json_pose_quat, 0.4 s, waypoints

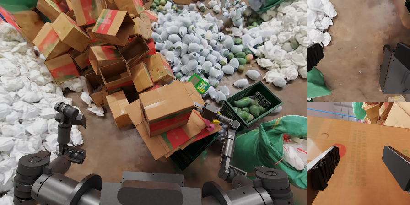R 597 -258 907, 45 89 -3, 9 -8 -99, 58. L 413 544 836, 0 1 -100, 1 -100 -1, 96. Camera -32 -8 2031, 49 2 -87, 6 -100 1
{"right": {"position": [0.597, -0.258, 0.907], "rotation": [0.666, -0.708, 0.126, -0.199], "gripper": 0.058}, "left": {"position": [0.413, 0.544, 0.836], "rotation": [0.005, -1.000, -0.007, 0.000], "gripper": 0.096}}

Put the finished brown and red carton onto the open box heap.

{"right": {"position": [0.602, -0.241, 0.914], "rotation": [0.686, -0.689, 0.167, -0.166], "gripper": 0.056}}
